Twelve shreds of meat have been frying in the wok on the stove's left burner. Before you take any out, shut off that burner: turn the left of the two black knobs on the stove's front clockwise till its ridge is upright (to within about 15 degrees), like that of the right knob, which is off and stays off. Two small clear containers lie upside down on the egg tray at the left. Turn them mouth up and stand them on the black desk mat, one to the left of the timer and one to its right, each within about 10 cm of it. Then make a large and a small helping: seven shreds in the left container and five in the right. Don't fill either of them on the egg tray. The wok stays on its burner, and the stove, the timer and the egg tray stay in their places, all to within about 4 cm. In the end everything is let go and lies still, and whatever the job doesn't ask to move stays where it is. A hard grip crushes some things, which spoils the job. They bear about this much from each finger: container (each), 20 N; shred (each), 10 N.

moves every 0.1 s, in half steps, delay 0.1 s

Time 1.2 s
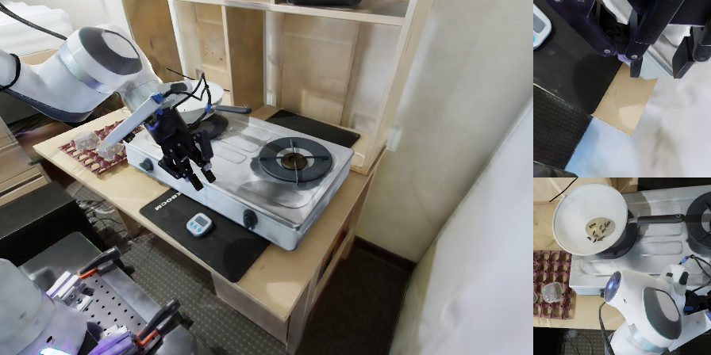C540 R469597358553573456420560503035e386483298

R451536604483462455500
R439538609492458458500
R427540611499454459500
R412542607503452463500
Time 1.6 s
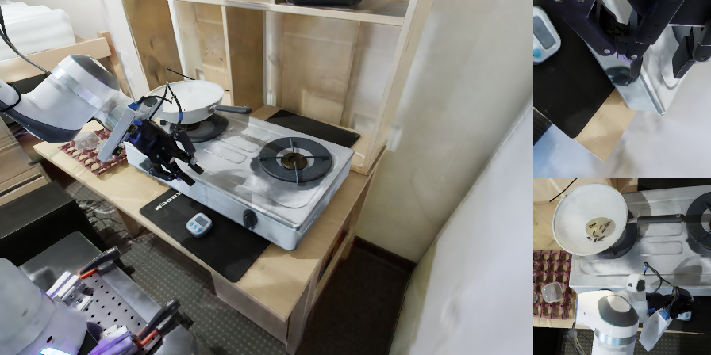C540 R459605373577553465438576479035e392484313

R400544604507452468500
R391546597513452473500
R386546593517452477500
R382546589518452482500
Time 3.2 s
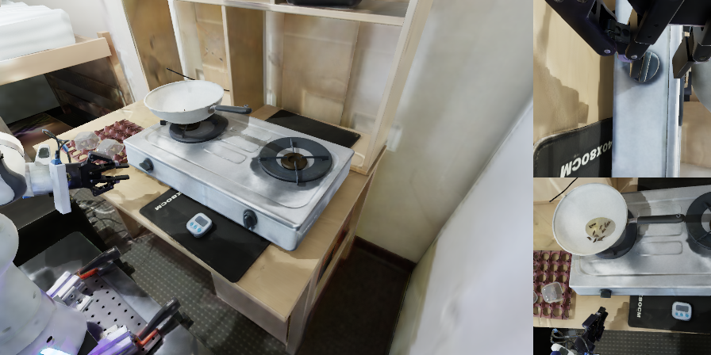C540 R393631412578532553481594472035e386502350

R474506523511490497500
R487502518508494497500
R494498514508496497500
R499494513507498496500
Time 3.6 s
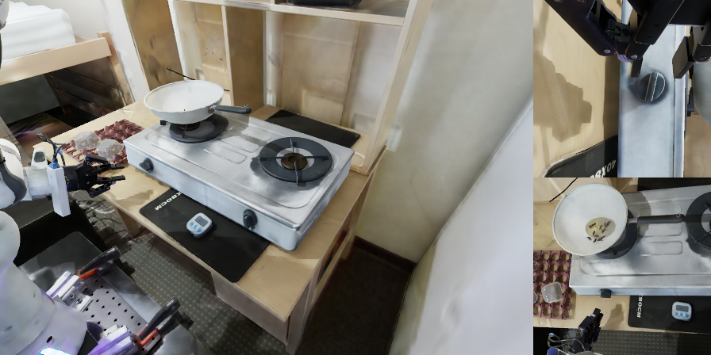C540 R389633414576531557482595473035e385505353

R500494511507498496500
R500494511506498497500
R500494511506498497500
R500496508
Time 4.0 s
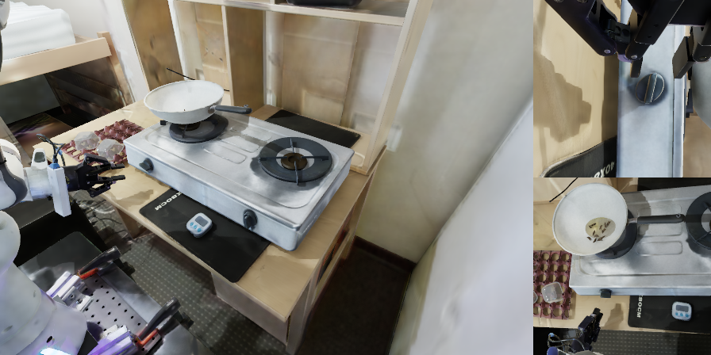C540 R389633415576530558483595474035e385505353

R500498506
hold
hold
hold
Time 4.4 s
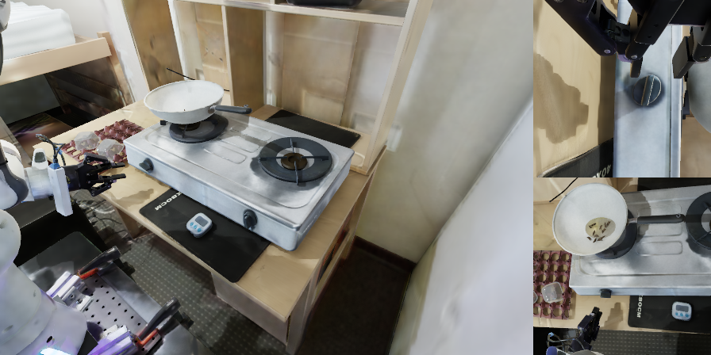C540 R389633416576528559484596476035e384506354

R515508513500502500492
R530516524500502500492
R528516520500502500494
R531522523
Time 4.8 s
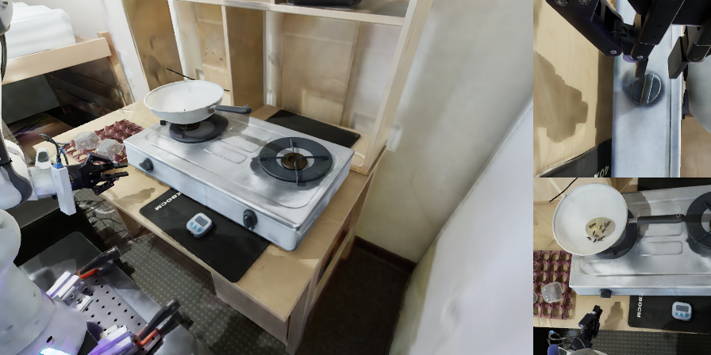C540 R391633418576527559484596477027e385506355

R528524520
R525520520
R525518517
R524516516
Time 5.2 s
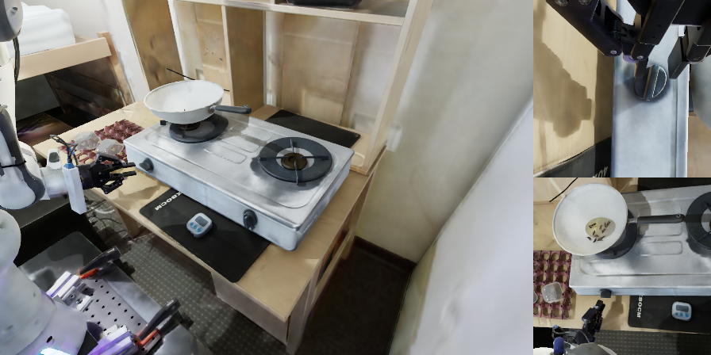C540 R395635421576525559486596477027e386508357

R521516513497500506500
R517514509497500506500
R516514507496500507500
R514514509494502506500
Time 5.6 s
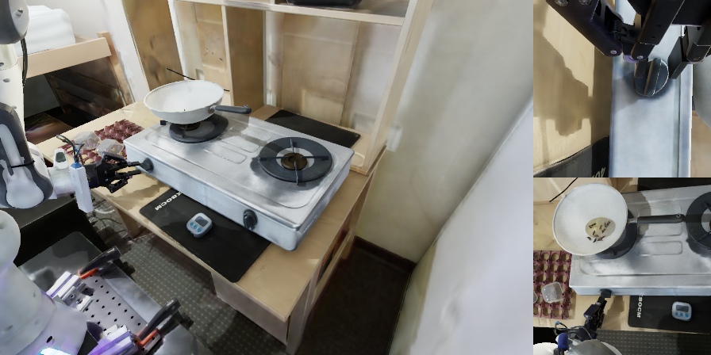C540 R397636423576524560487597478027e387509358

R516514510496502507500
R517516511494502506500
R513516507494500506500
R510514504493500507500
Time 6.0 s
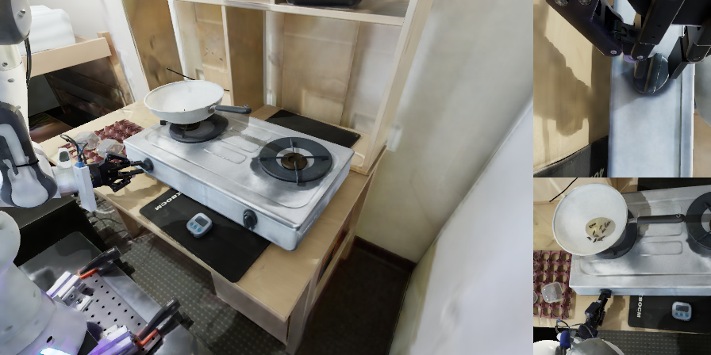C540 R399636424577524560486597479027e387510358

R506514500493500507500
R504512499494500506500
R503510500494500506500
R503510500494500506500
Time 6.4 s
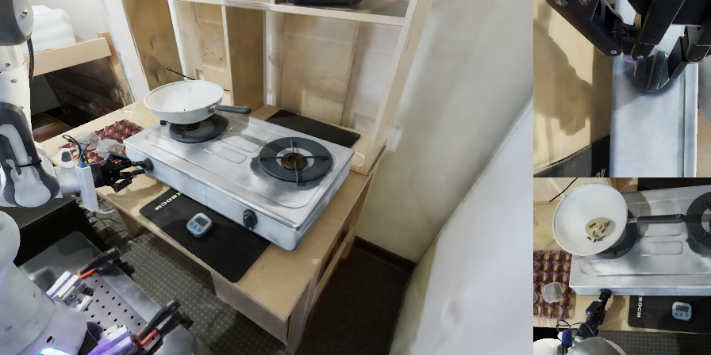C540 R399637425576525560486597478027e388510359

R504508499494502506500
R503502500
hold
R496494501
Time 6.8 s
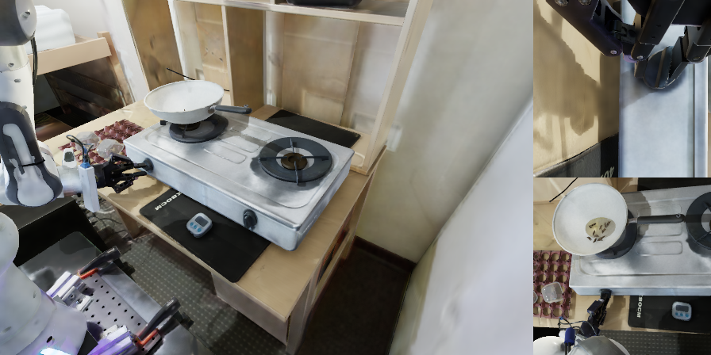C540 R400639424576528559483596477027e389510359

R496492501
R497492500
R501494499
R503494497
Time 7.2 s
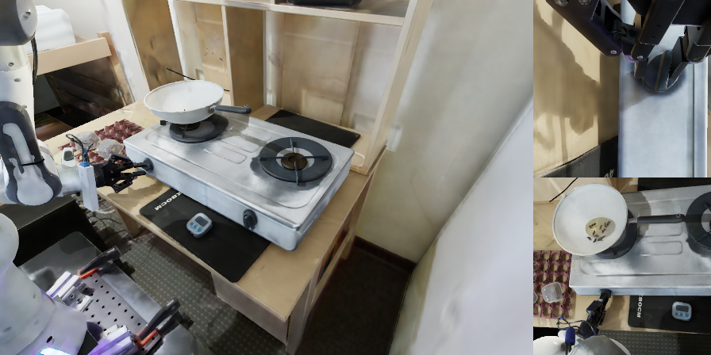C540 R400638425576528559483596476027e389510359

R503496497
R503498494
R503500494
R501500493
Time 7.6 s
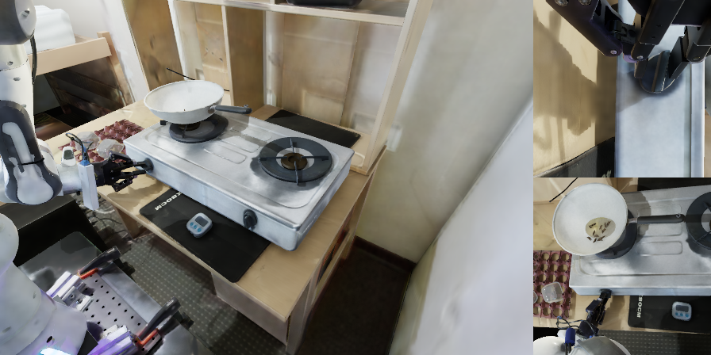C540 R400638425576528559483596476027e389509358

R503500494
R501500496
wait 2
R500500497501500499474
R500500497501500499474
R500500500501500499477
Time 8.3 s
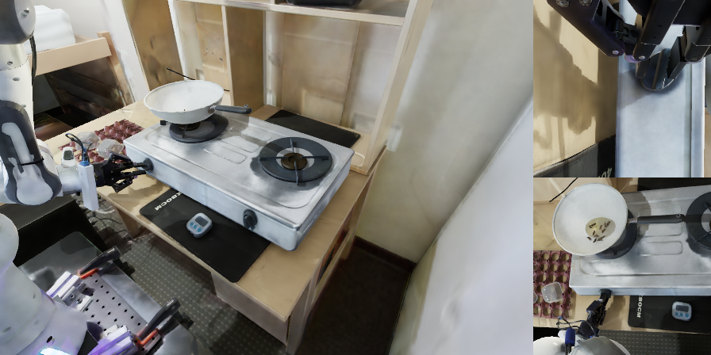C540 R400638425576528559483596475020e389509358

R500498500501500499486
R500500500511502511488
R500500500521506521488
R500500500530508533488
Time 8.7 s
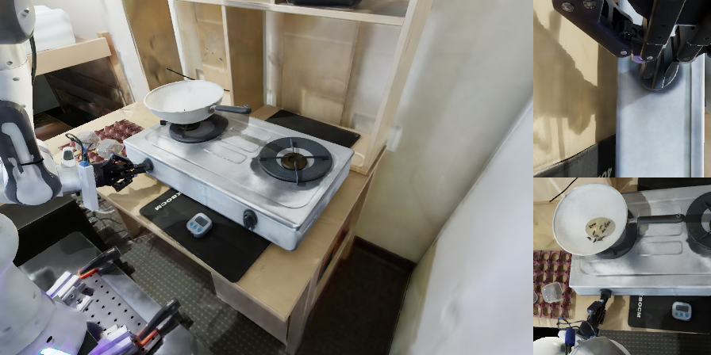C540 R400638424576528559482596477013e390509358

R500500500534508537490
R500500500535508538490
R500500500537508540490
R500500500537508540490
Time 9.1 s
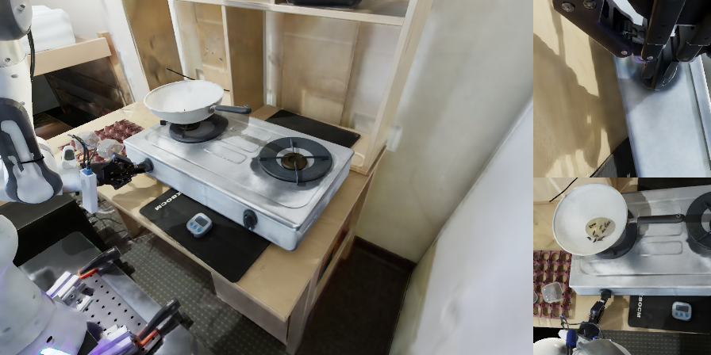C540 R400638424575531559468594491013e390508357

R500500500537506543490
R500500503537508543490
R500500503537508543490
R500500503535508541490
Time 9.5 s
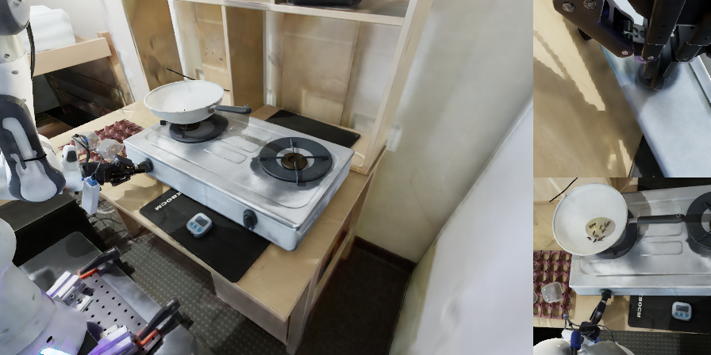C540 R400638424572535560448585512012e392506354

R500498503535508541490
R500498503535510541490
R500498503535510541490
R500498503535510541490
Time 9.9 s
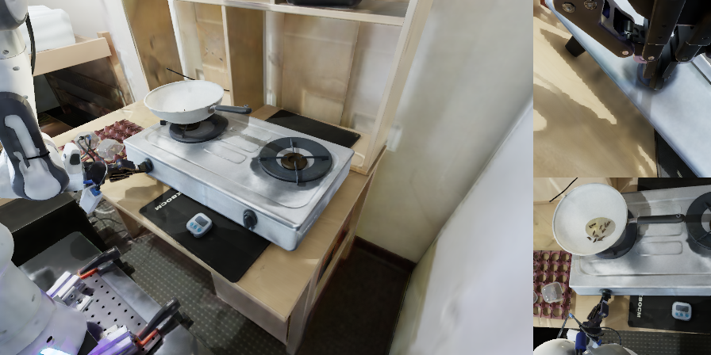C540 R400638424568538562435570529011e394504352

R500498503534510543490
R500498503532512541490
R500498503532512541491
R500498503532512541491
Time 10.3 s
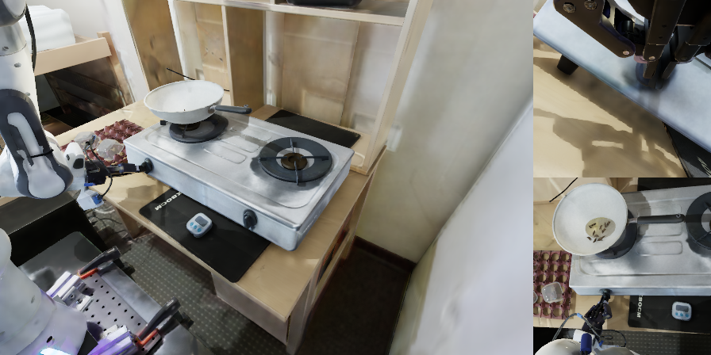C540 R400638424565542563425550544010e395502350

R501498504532512541491
R501496504532514544491
R501496504532514544491
R501496504531514543491
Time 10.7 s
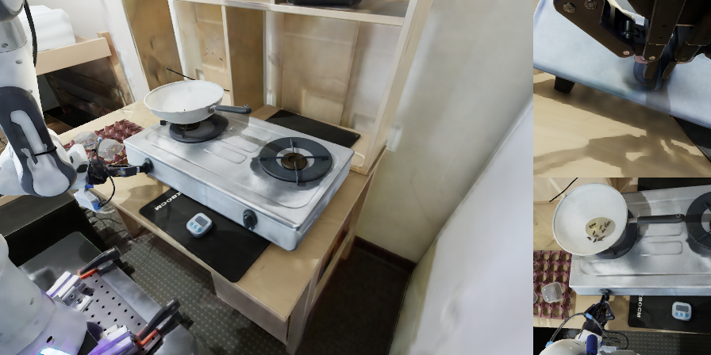C540 R400638424562545565422528556010e397501348

R501496504532514541491
R501496504525510531491
R501496504517506520491
R501496504511504511490
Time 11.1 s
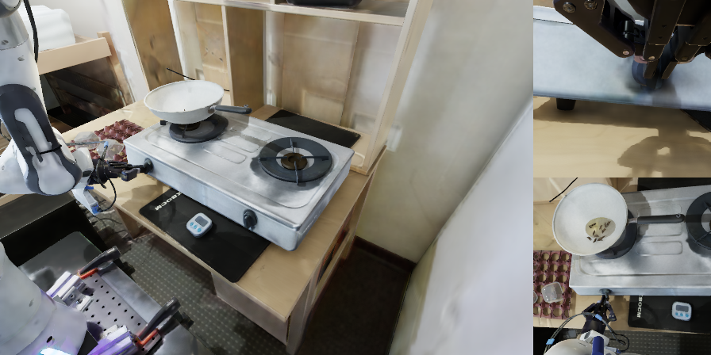C540 R400638424558547566423507563010e398499347

R501496504507502507490
R501496504506500506490
R501496504506500506490
R501496504
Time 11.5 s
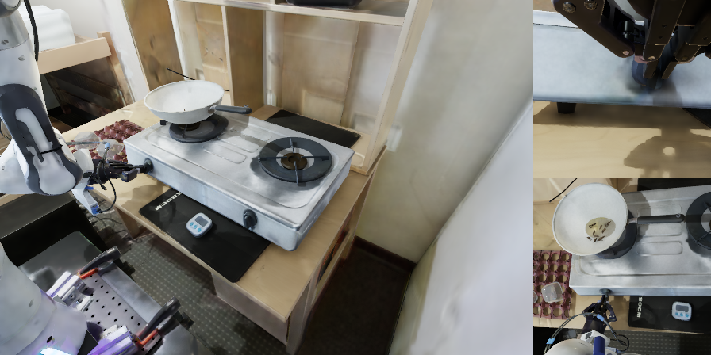C540 R400638424558547567423504564011e399499347

R501496504
R501496504
R501496504
R501496504
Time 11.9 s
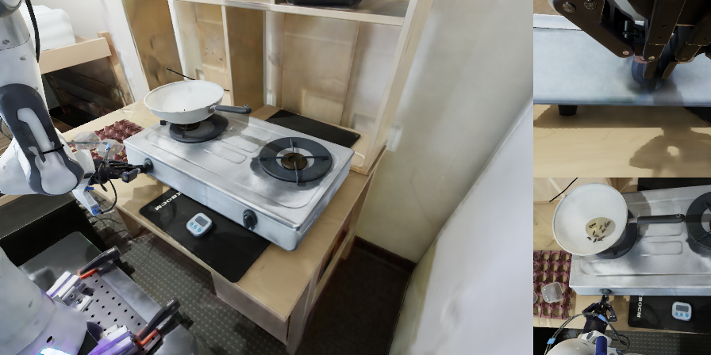C540 R400638424557547567423501564011e399499346

R501496504
R501496504
R501496504
R501496504
R501496504
R501496504
R501496504
R501496504
R501496504
R500498503500500497520
R500500500500500497520
R486486486500500497520
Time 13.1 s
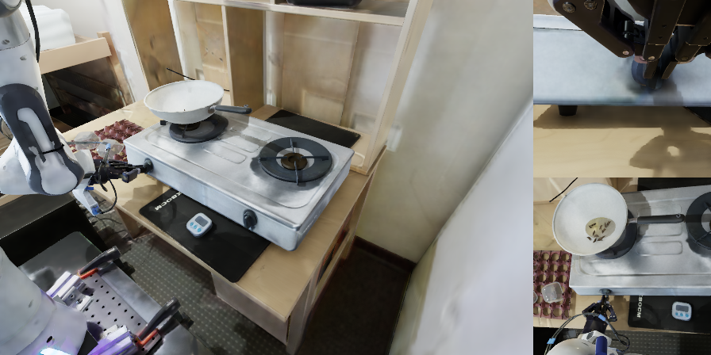C540 R400638424557547568423501564015e399499346

R469484463497500500511
R447480449497498500540e479478470
R430480435496496499540e472476466
R408490464496488496540
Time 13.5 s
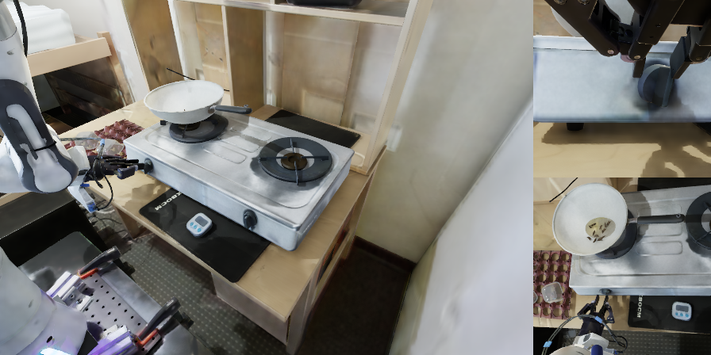C540 R396633424556545570422500563033e397497343

R400500498496480490540
R391510535496476487540
R379522560494472486532
R371528577497472489524
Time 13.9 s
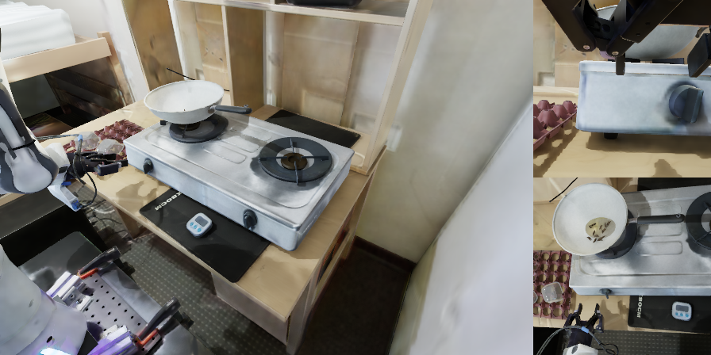C540 R383628425550541577416502554065e394495341

R369534581497472489515
R381538579499478490507e504576595
R389538573499482490500e501576589
R404540562499486493500
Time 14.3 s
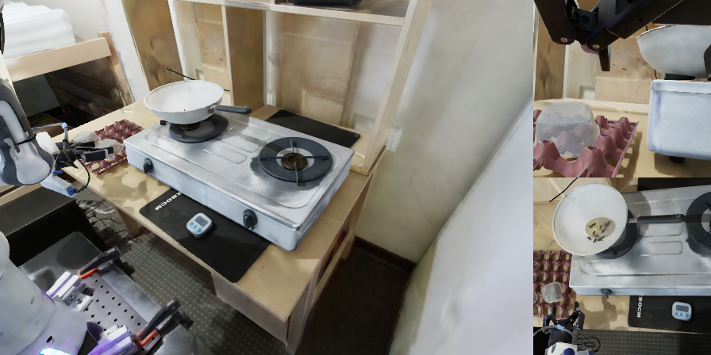C540 R366624439540535585409504541085e392500348

R411538555499488493500
R422538543497490494500
R431536535497492494500
R445538524496494496500
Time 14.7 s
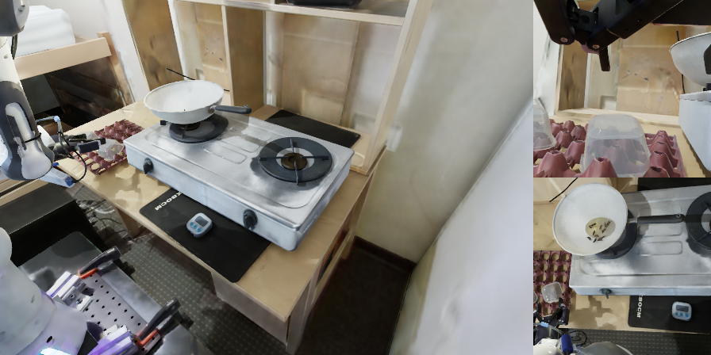C540 R355623448534530589406504535085e392505354

R458542514496496496500
R469546503494498494500
R479548496493500496500
R482548490492500494500
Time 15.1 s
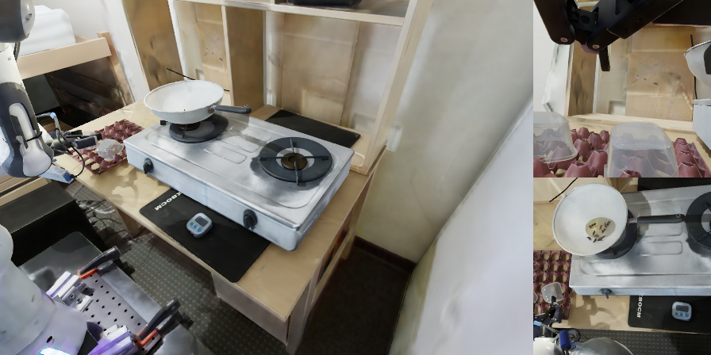C540 R351622452533528590406504533085e392507356

R483546489492500494500
R483546489493500496500
R483546489492500497500
R486542489492500497500
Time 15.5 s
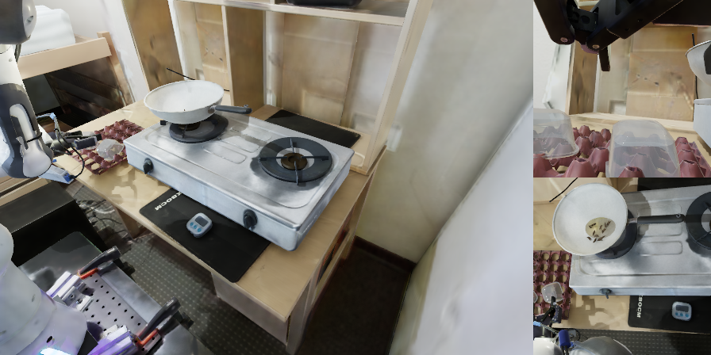C540 R350623452532529590406505532085e391508357

R490532493494502497500
R497520497
R501508499
hold
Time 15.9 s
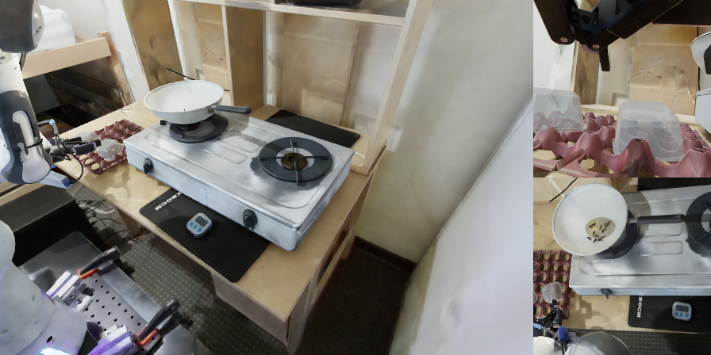C540 R348628451533531589406507532085e390511360

R504494499
R504492499
R504492496
R504494496
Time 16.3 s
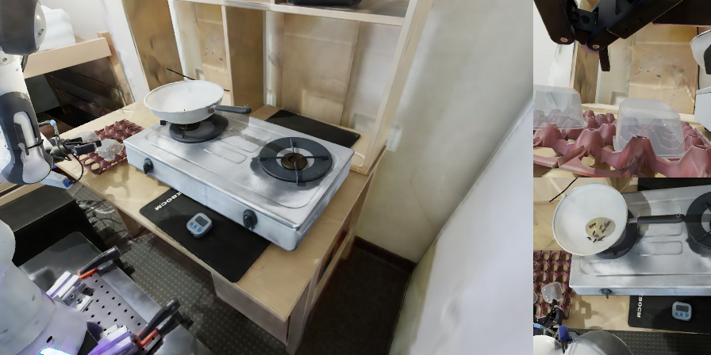C540 R349628451533531589406507533085e390512360

R503492497
R503492497
R500492497
R500494497
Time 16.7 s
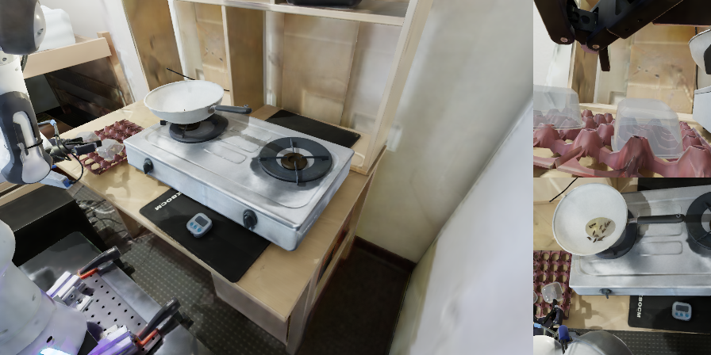C540 R349628451534531589406507533085e390512360

R499496496
R499500496
R499500496
R499502496
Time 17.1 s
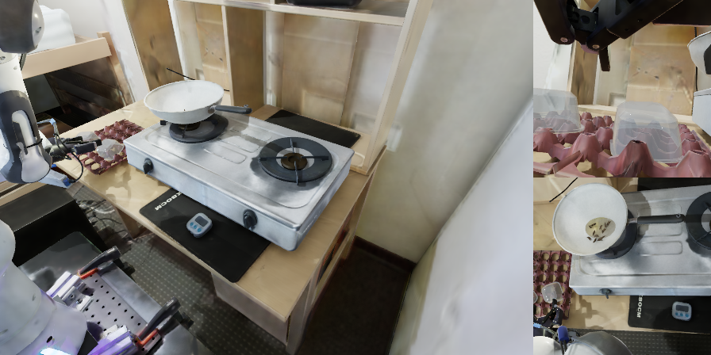C540 R349627451534530589406507533085e390511360

hold
hold
hold
hold
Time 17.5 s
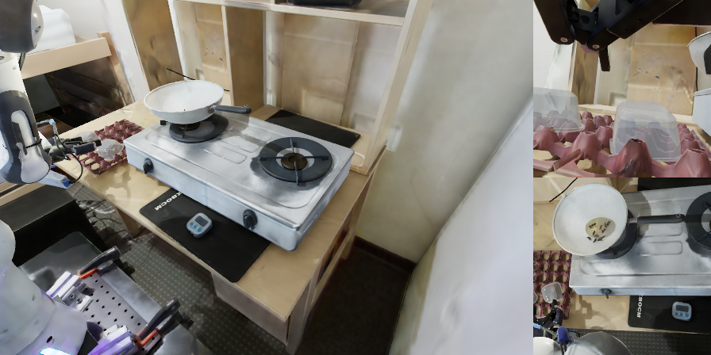C540 R349627451534531589406508533085e390511360

hold
R504518513499496501500
R507534524499492501500
R510546535500490503500
R510554547500490503500
R508556551501492504500
R505554554500494506500
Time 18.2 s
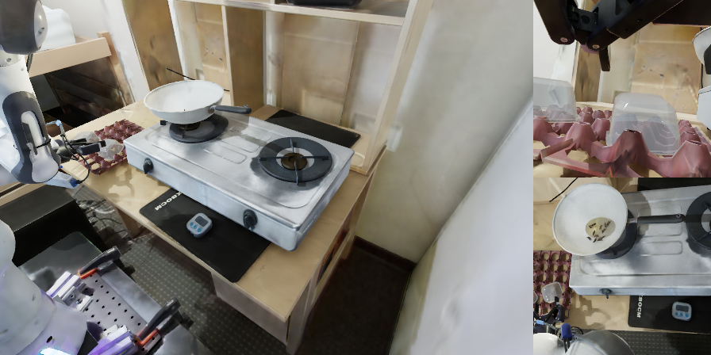C540 R351630453531531590405509530085e391512361

R501548550500496506500
R500540545
R497534534501498504480
R496528524500498503480
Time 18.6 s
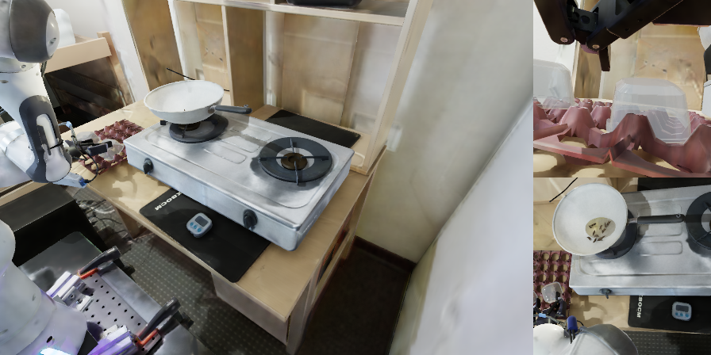C540 R353634458530531590405508529084e392516363

R496526518500496503483
R494522517500496503492
R497528517
R500534517e518536524
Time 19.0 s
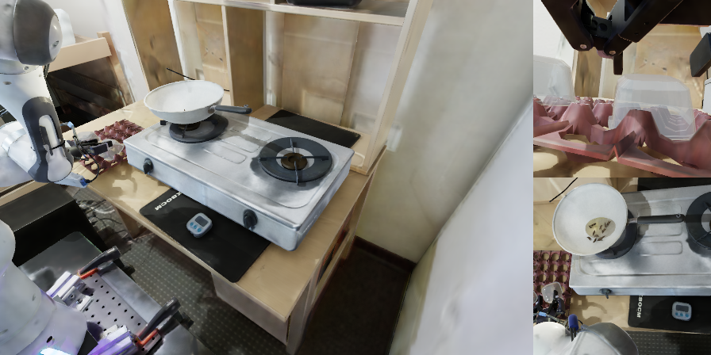C540 R352635459530532590405507529065e393517364

R504542516e518540527
R506544514
R507542513
R507538513
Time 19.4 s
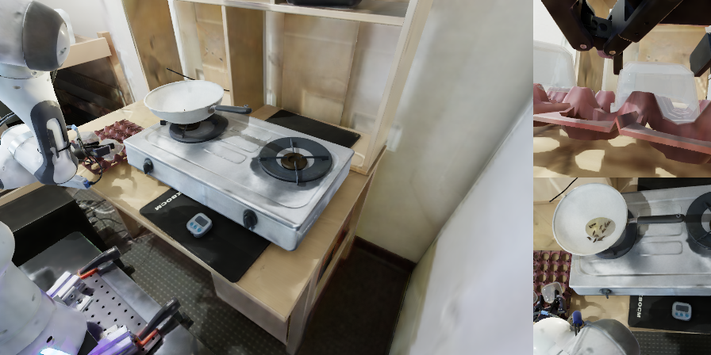C540 R353639460529532590404507528065e394520366

R507536513
R508536511
R507528510
R507524507
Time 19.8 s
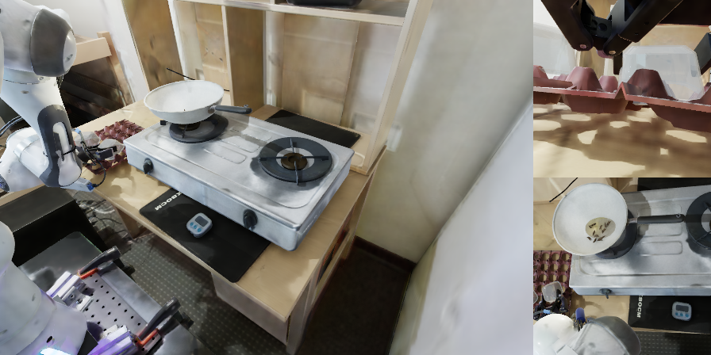C540 R353642461528533590404507527065e394522368

R506522506
R504522504
R501502501
R496484499
